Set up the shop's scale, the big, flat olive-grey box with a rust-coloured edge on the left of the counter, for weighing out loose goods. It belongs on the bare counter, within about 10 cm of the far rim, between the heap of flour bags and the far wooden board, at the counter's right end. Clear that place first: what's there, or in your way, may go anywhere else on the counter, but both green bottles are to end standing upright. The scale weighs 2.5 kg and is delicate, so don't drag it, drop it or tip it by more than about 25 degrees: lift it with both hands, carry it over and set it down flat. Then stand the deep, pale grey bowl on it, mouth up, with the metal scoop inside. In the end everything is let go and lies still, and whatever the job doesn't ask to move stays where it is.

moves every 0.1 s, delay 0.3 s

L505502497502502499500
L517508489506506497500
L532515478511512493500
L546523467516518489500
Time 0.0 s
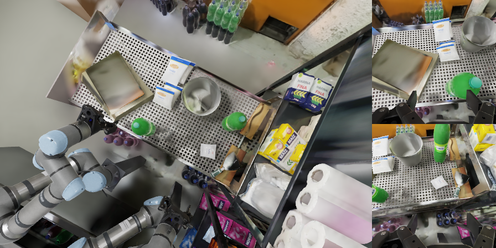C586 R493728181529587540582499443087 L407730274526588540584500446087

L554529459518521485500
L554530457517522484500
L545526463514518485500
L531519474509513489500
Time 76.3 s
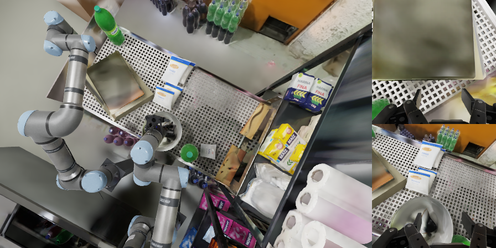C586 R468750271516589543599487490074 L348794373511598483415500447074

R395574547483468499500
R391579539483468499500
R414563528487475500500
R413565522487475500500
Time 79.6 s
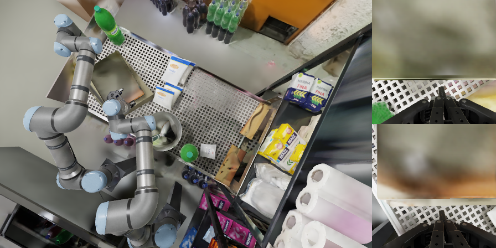C586 R408803296498599516584493554000 L352806377511598483416500446000

R500510500 L501522499
R500515501 L501521499
R500517501 L501520499
R500517501 L501518499
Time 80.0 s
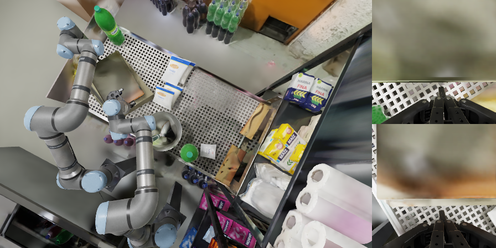C586 R408803296498599516584493554000 L352812377511598483416500446000

R500516501 L501517499
R500514501 L501515499
R500513501499500499500 L501514499
R499512501 L501513498
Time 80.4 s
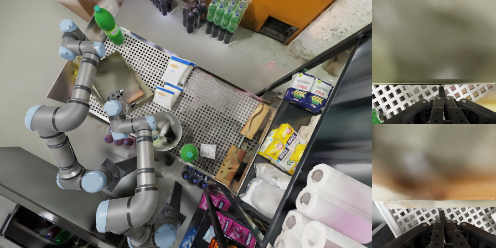C586 R408807296498599516584493554000 L352817377511598483416500446000

R499511501 L501512498
R500509501 L501510498
R500507502 L501509499
R500506502 L501508499
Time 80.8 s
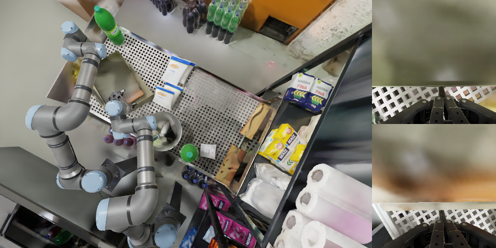C586 R408811296498599515584493554000 L352820377511598483416500446000

R500506501 L501508499
R500506501 L501507499
R500505500 L501507499
R500504501 L501505498
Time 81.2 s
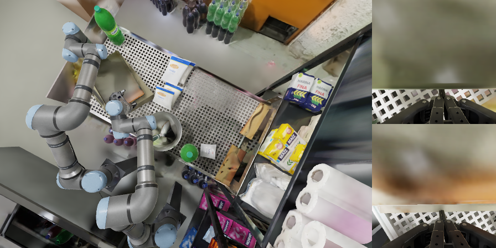C586 R408813296499599515584493554000 L352822377511598483416500446000

R499502502 L502504497
R499501503 L502502497
R498500503 L503502497
R498498503 L503500497
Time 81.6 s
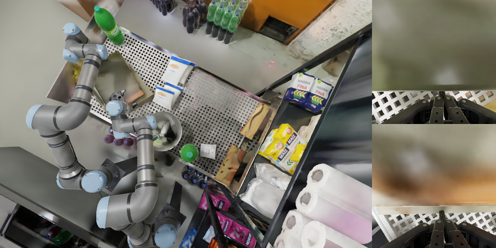C586 R408814296499599515584493554000 L352824377511598483416500446000

R498498502 L503499498
R498497502501501500500 L503498498
R499497502 L503498499
R498497502 L503498499
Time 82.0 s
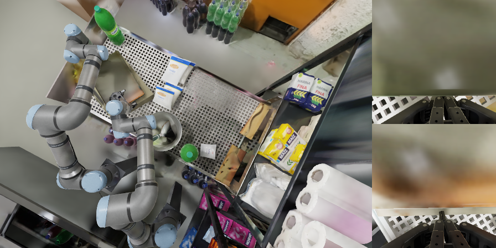C586 R407815297499599515584493554000 L352825376511598482416500446000

R498497502 L503499499
R497496502 L503499499
R497496502 L504499499500501499500
R497496503501500501500 L504499498
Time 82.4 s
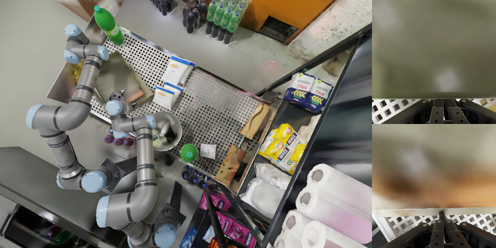C586 R407815297499599515584493553000 L353825376511598482416500446000

R496495503 L504499498
R496495503 L505499498
R496495503 L505499497
R496495503 L504499497
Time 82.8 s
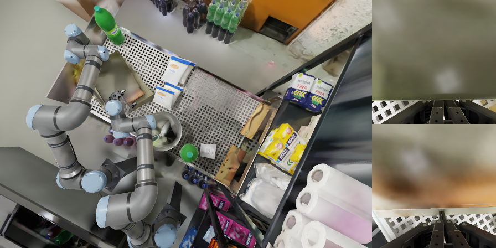C586 R407815297499599515584493553000 L353825376511598483416500446000

R496495503 L504499497
R497495503 L504499497
R497496503 L504499497
R497496503 L504499497
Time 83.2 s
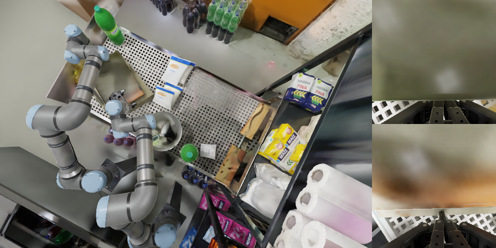C586 R407814297499599515584493553000 L353825376511598483415500447000

R497496503 L504499497
R497496503 L504499497
R497496503 L504499497
R497496503 L504499497
R497496503 L504499497
R497496503 L504499497
R497496503 L504499497
R497496503502500501500 L504499498
R497496503 L504499498
R497495503 L504499498
R497495503 L504499498
R497494503 L504498498
R497494504 L504498498
R497493504502500501500 L505498498
R496493504 L505498498
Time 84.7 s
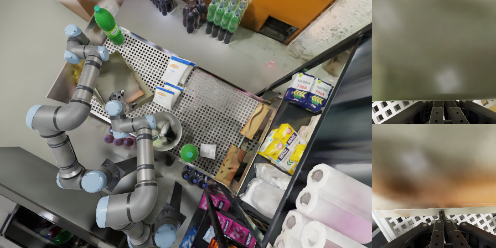C586 R407814297499599515585493553000 L353825376511598483415500447000

R496493505 L505498498
R496492505503500501500 L505498498
R500500500500500500500 L500500500500500500500
hold
R501500499 L499500500
R501500498 L497505500
R501499497 L497505500
R503503495 L497504500
R503502496 L498503500
R502500498 L498502500
R502498499
R501497500
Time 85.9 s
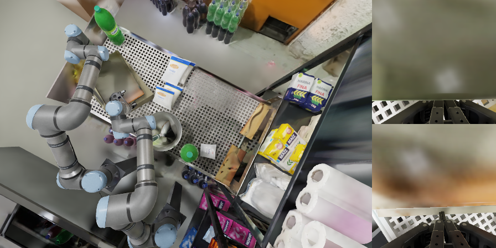C586 R407815296499599515585493553000 L353826376511598483415500447000

R501497500
R501497501
R501497501
R501497501
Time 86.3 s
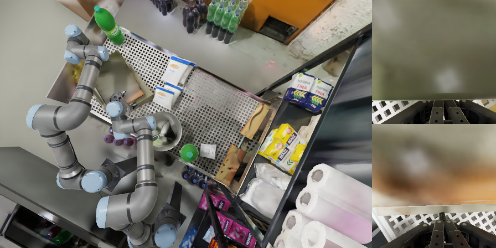C586 R407816296499599515585493553000 L352826376511598483415500447000

hold
hold
hold
hold
hold
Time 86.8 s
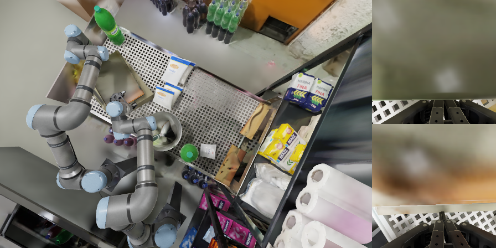C586 R408815296499599515585493553000 L352826376511598483415500447000

L500497501
L499493504
L498491505499500500500
L498493504
L498495503
L499498501
hold
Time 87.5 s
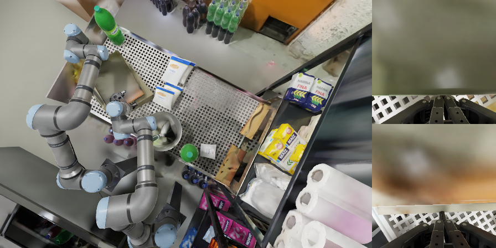C586 R408815296499599515585493553000 L352825377511598483415500447000

hold
hold
R500500499
R502498498
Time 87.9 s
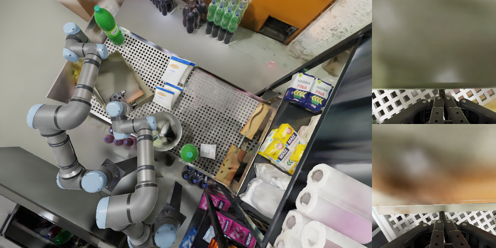C586 R408815296499599515585493553000 L352824378511598482415500447000

R502496498500499500500
R502496498
R502496499
R501497499
R501498499
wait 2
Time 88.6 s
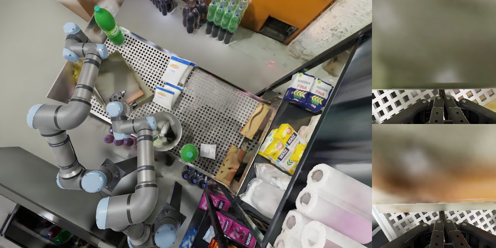C586 R408814296499599515584493553000 L352824377511598482415500447000

hold
hold
hold
hold
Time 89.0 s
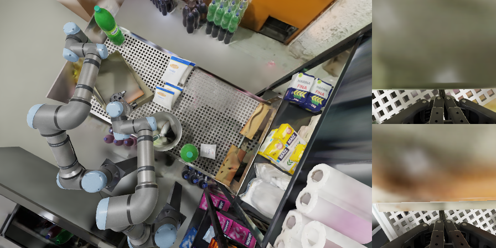C586 R408814295499599515584493553000 L352824377511598482415500447000

R499500502 L501500499
R499500502
R498500503 L502499498
R498501504 L502499498
R498502504 L503498497
R497502503 L503497498
R498502503 L503497498
R498502502 L502497499
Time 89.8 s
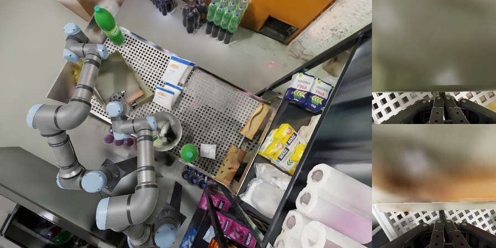C586 R408813296499599515584493553000 L352825377511598482415500447000

R499502501 L502497500
R499502501 L501498500
R499502500 L501498501
R499502500 L501498501
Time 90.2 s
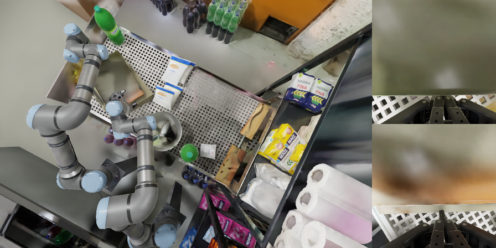C586 R408813296499599515584493553000 L352824376511598482415500447000

L501498501
hold
hold
hold
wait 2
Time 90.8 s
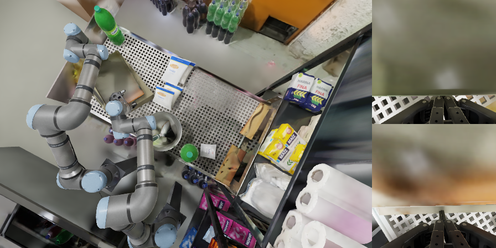C586 R407814297499599515584493553000 L352824376511598482415500447000

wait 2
L500501499
R499499501 L501501499
L501501498
R499499501 L502501498
R498499501 L502501498
R498499501500500501500 L502501499
R498500501 L502501499
R498500501 L502500499
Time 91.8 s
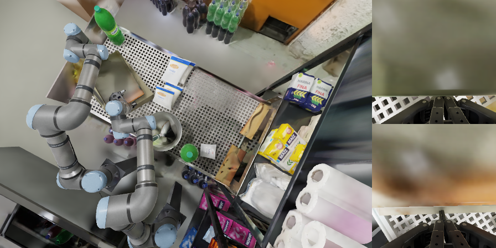C586 R407814297499599515584493553000 L353824376511598482415500447000

R498500501 L503501498
R498500501501501500500 L503501498499501500500
L503501498
L503501498
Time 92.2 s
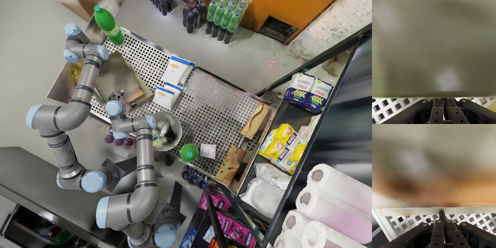C586 R407814297498599515584493553000 L353824376511598482415500447000

L503501498
L503501498
R500500500 L500500500500500500500
hold
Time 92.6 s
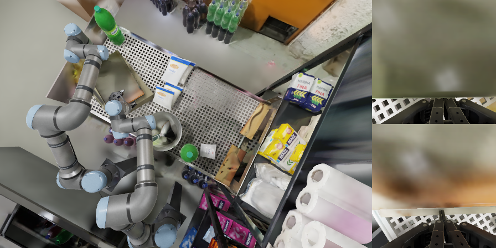C586 R407813297499599516585493553000 L353824376511598482415500447000

R500499499
R501499499
R501498498
R505500495
R505499496
R505499497
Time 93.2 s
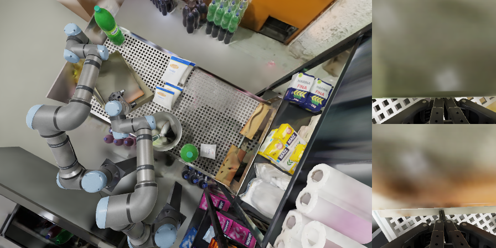C586 R407814297499599516585493553000 L353824376511598482415500447000

R503499498
R502499499
R501498499
R501498499
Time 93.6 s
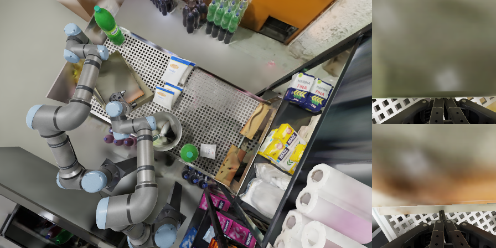C586 R407814296499599516585493553000 L353824376511598482415500447000

hold
hold
hold
hold
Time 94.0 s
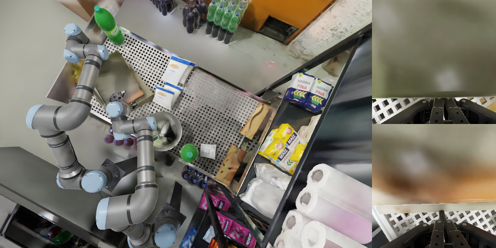C586 R408814296499599516585493553000 L353824376511598482415500447000

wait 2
R499502501
R497503502
R497504503
R497504503
R497504502
R498503501
R499503500
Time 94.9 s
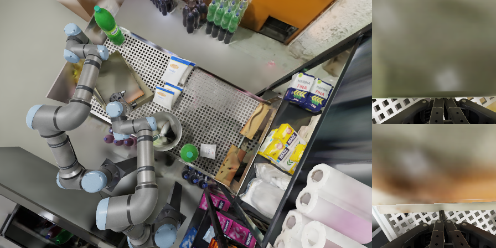C586 R408813296498599516585492553000 L353824376511598482415500447000

R499502500
hold
hold
hold
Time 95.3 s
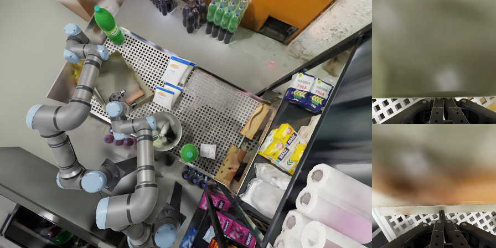C586 R407814297498599516585493553000 L353824376511598482415500447000

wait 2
R500500501
R499500502 L501500500
R499499502 L502500499
R499498502 L502500499
R498497502 L503500499
R498496503 L503499499
R498496503 L504499499
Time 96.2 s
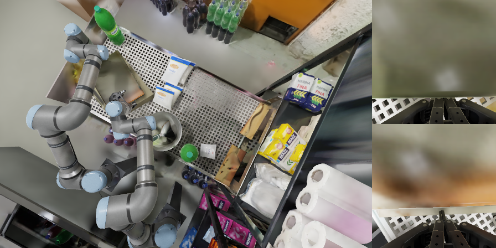C586 R407814297499599516585493553000 L353824376511598483415500447000

R498495504 L504498499
R498495504 L504498499
R497494504 L505498499
R497493505 L505497499
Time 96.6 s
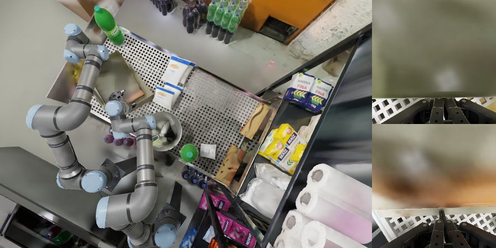C586 R407814297499599516585493553000 L353824376510598483415500447000

R497492505 L505496499
R497492505 L504495499
R500500500500500500500 L500500500
hold
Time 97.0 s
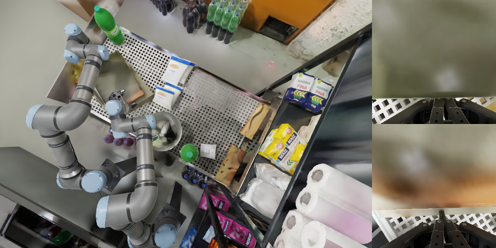C586 R407814297499599515585493553000 L353824376510598483415499447000

R500500499 L499500501
R500505499 L499500502
R500505499 L499506501
R500505499 L499506501
R500504499 L499506501
R500503499 L498505500
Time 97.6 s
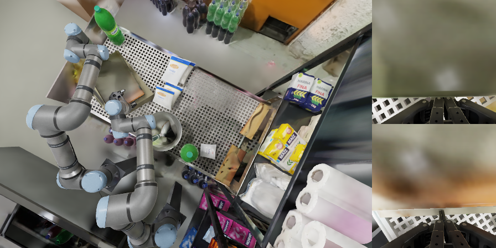C586 R407814297499599515585493553000 L353823376510598483415499447000

R500502499 L498504500
R500502499 L498503500
L498502500
hold
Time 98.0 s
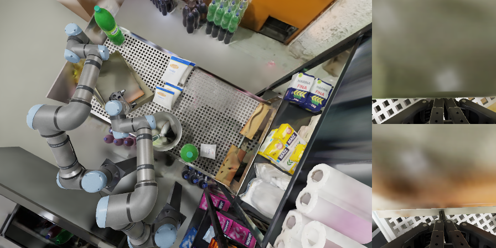C586 R407814297499599515585492552000 L353824376511598482415500447000

hold
hold
hold
hold
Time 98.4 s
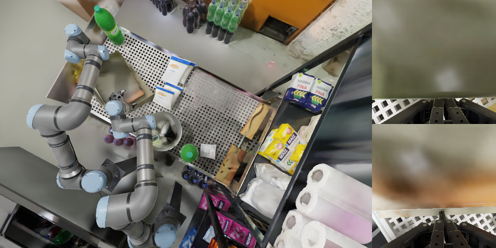C586 R407815297499599515585493552000 L353825376511598482415500447000

hold
hold
hold
L501500501499500499500
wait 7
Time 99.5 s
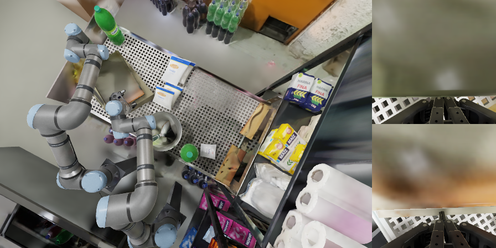C586 R407815297499599515585493553000 L353825376512598482415500447000

hold
R500499500
R500497500501499501500
R500496500502499502500
R500496500
R500496499
R500497499
R499497499
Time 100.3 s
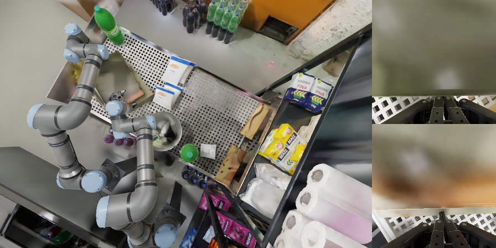C586 R407815297499599515585493553000 L353825376512598482415500447000

R499498500
hold
hold
hold
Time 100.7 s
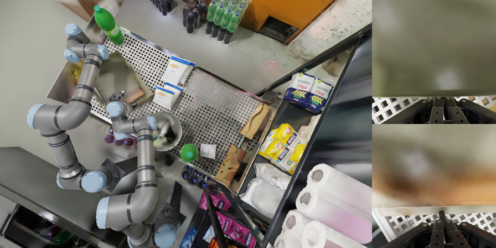C586 R407814297498599516584493553000 L353825376512598481415500447000

hold
L500499499
R499500502 L501499498
R499499502 L501499498
R498499503 L502500498
R498498503 L503500498
R498498503 L504500498
R498497504 L504499498
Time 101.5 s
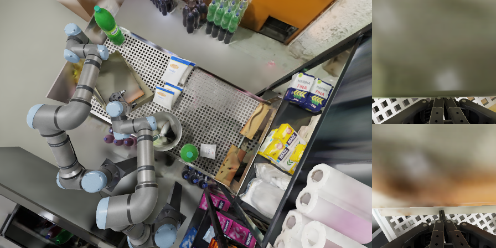C586 R407813297497599517584493553000 L353825376512598482415500447000

R497496504 L505499498
R497496505 L505498498
R497496505 L505498498
R497496505 L506498498
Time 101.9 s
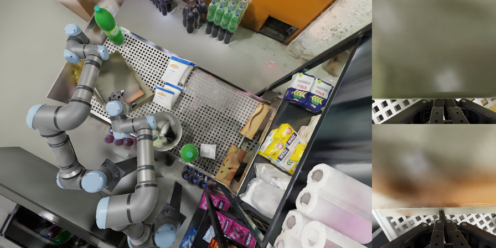C586 R407813297498599516584493553000 L353825376511598482415500447000

R497495505 L506497498
R500500500500500500500 L500500500500500500500
R500500500 L500500500
R500505499 L499500501
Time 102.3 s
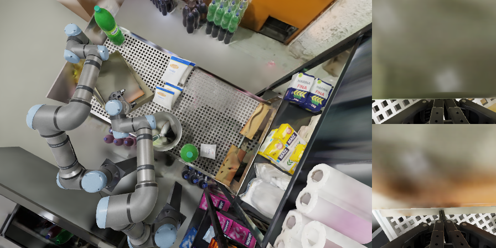C586 R407813297498599515585494553000 L353825376511598482415500447000

R500505499 L500505500
R500505500 L500505499
R499504500 L501505499
R499502501 L501505499
R499502501 L502505499
R499501501 L502504499
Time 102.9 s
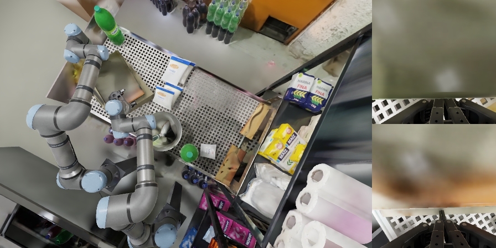C586 R407813298498599516585493553000 L353824376511598483415500447000

R499501502 L502503498
R498500502 L502502498
R498500502 L503501498
R498500502 L502501498
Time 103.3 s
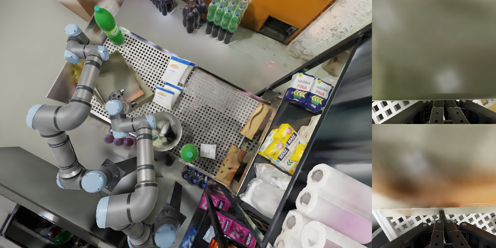C586 R407813298498599515585493553000 L353825376511598483415500447000

R498500502 L502501498
R498500502 L502501498
R498500502 L502501498
R498500502 L502501498
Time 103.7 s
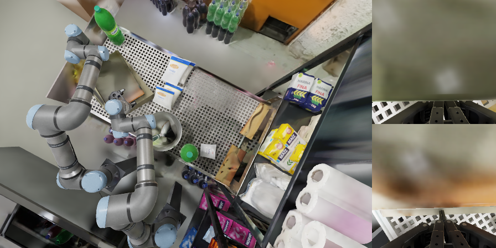C586 R407813298498599515585494553000 L353825376511598483416500446000

R498500502 L502501498
R498500502 L502501498
R498500502 L502501498
R498500502 L502501498
R498500502 L502501498
R498500502 L502501498
R498500502 L502501498
R498500502 L502501498
R499500501 L502500498
R499501501 L502500499
R499501500 L501499499
R500502499 L501499500
R500502499 L501499501
R500503498 L501499501
R500504498 L501499501
R500504498
R500504498 L500499500
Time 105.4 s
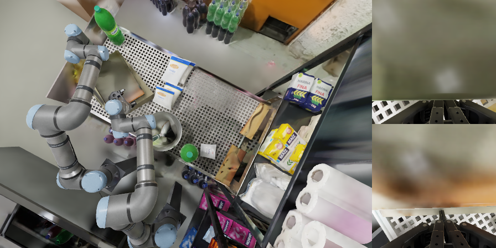C586 R407813298498599515585493553000 L353825376511598483416500446000

R500503498
R500503499
R500502499
hold
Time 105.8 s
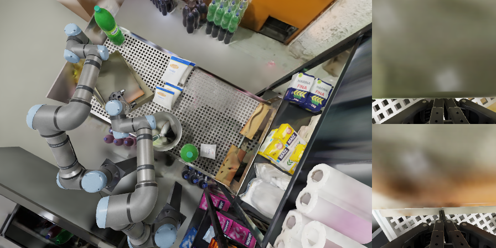C586 R407813297498599515585493553000 L353824376511598483416500447000

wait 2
R499501501
R499500501 L501501500
hold
R499499501
R500499501
R499499502 L501501499
R499499502 L502500499
R499498502
R499499502 L502499499
R499498503 L502499499
R498498503 L502498498
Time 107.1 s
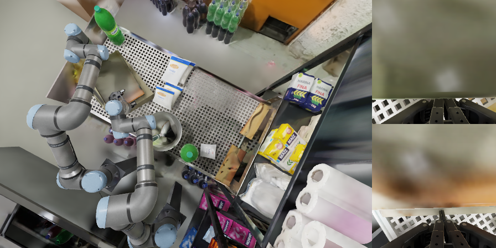C586 R406813297498599516585493553000 L353824376511598482415500447000

R498498503 L502498498
R498498503 L502498498
R498498503 L502498498
R498498503 L502498498
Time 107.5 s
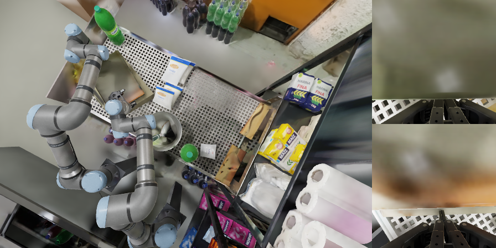C586 R406813297498599515585494553000 L353825376511598483416500446000

R498498503 L502498498
R498498503 L502498498
R498498503 L502498498
R498498503 L502498498
R498498503 L502498498
R498498503 L502498498
R498498503 L502498498
R498498503 L502498498
R498498503 L502498498
R498498503 L502498498
R498497503 L503498498
R498497503 L503498498
R498496504 L503498498
R498496504 L503497498
R498496504 L503497498
R497496504 L503497498
R497496504 L503497498
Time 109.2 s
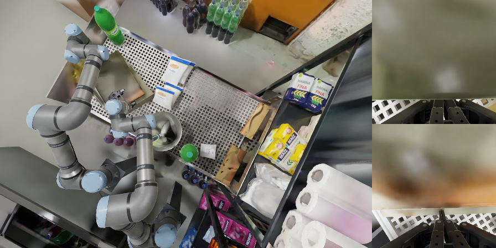C586 R406813297498599515584494553000 L353825376511598483416500446000

R497496504 L503497498
R497497504 L503497498
R497497504 L503497498
R497497504 L503497498
R497497504 L503497498
R497497504 L503497498
R497497504 L503497498
R497497504 L503497498
R497497504 L503497498
